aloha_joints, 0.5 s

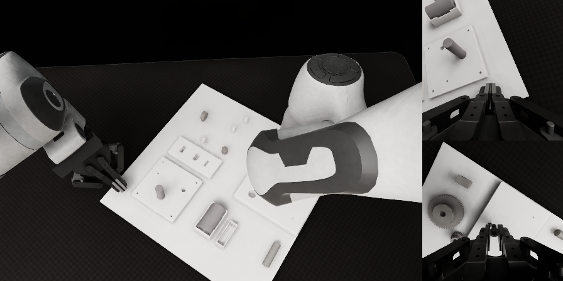R joints 10 15 1 -140 0 154 59, 473 -159 66, -2 0 -100, -100 5 2, 12. L joints 11 30 -8 -123 -30 128 130, 481 194 30, -28 -47 -84, -58 78 -24, 1. Camera 156 5 771, 50 -1 -87, -2 -100 0
[0.198, 0.517, -0.134, -2.139, -0.521, 2.237, 2.261, 0.01, 0.169, 0.263, 0.023, -2.441, -0.007, 2.687, 1.030, 0.14]

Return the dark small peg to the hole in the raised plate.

[0.198, 0.546, -0.137, -2.127, -0.524, 2.256, 2.275, 0.00, 0.171, 0.305, 0.019, -2.427, -0.012, 2.730, 1.035, 0.00]
